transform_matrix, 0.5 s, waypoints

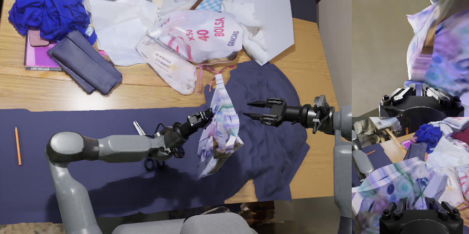R 429 -287 433, 35 60 -72, 87 -50 1, 40. L 438 -189 421, 28 -51 81, 5 -84 -55, 12. Camera 144 204 1222, 30 -27 -92, -7 -96 26
right matrix: 0.357 0.867 0.347 0.429 0.629 -0.498 0.597 -0.287 0.690 0.005 -0.724 0.433; gripper: 0.040
left matrix: -0.958 0.054 0.280 0.438 -0.197 -0.836 -0.513 -0.189 0.206 -0.546 0.812 0.421; gripper: 0.012

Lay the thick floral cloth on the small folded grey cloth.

right matrix: 0.380 0.847 0.372 0.408 0.610 -0.531 0.588 -0.333 0.696 0.003 -0.718 0.460; gripper: 0.041
left matrix: -0.945 0.037 0.325 0.449 -0.288 -0.567 -0.772 -0.183 0.155 -0.823 0.546 0.428; gripper: 0.000
